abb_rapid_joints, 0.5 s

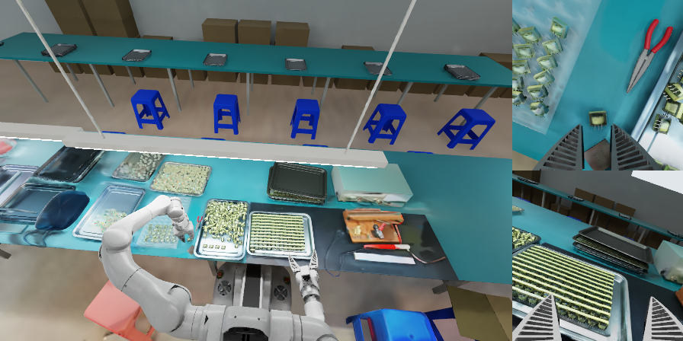R joints -156 5 5 -168 -20 -23 17, 365 -244 156, 93 4 -36, 15 -94 30, 119. L joints -42 63 152 -92 -168 42 51, 446 395 39, -1 1 -100, 43 -90 -1, 35. Camera -93 -12 1260, 68 3 -74, 7 -100 3
T_ROB_R: MoveAbsJ [-155.6,4.6,4.8,-167.6,-20.3,-22.7,17.2], vmax, fine, tool0;
T_ROB_R: g_MoveTo 119.2;
T_ROB_L: MoveAbsJ [-42.1,63.3,152.4,-91.7,-167.8,41.9,51.0], vmax, fine, tool0;
T_ROB_L: g_MoveTo 35.3;

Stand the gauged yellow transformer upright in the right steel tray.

T_ROB_R: g_MoveTo 119.1;
T_ROB_L: MoveAbsJ [-40.6,63.4,152.7,-92.6,-168.2,38.1,50.1], vmax, fine, tool0;
T_ROB_L: g_MoveTo 37.1;
